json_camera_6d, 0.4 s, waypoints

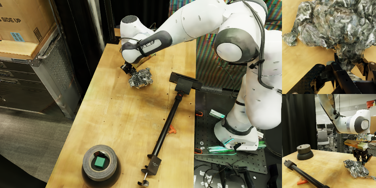R -53 -124 1084, 0 57 82, -71 58 -40, 31. Camera 852, 0 -57 -82
{"arm": {"position": [-0.053, -0.124, 1.084], "rotation": [0.706, 0.584, -0.400, -0.708, 0.582, -0.400], "gripper": 0.031}}

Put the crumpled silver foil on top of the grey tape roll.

{"arm": {"position": [-0.050, -0.123, 1.081], "rotation": [0.705, 0.582, -0.405, -0.709, 0.579, -0.403], "gripper": 0.000}}
